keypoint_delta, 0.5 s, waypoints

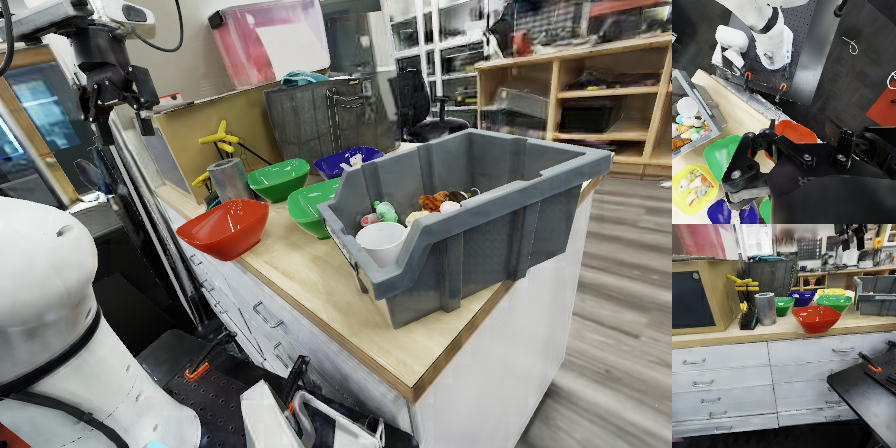R -374 43 532, -5 96 -26, -97 1 22, 88. Camera 357, -11 46 88, 97 22 0

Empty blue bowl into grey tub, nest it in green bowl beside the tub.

R519510540468500523573505489
